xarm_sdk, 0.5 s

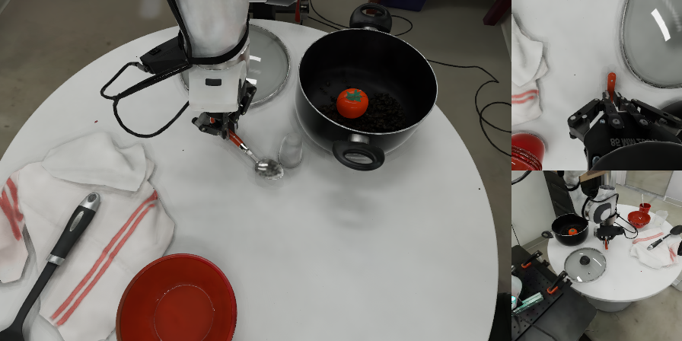R 555 -88 26, 0 0 -100, -67 74 0, 14. Camera 903 -43 549, -45 1 -89, 2 100 0
arm.set_servo_cartesian([554.6, -87.6, 26.0, -179.8, -0.1, -137.8])
arm.set_gripper_position(139)

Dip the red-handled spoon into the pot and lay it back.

arm.set_servo_cartesian([535.8, -51.9, 168.7, -180.3, -12.0, -137.8])
arm.set_gripper_position(0)
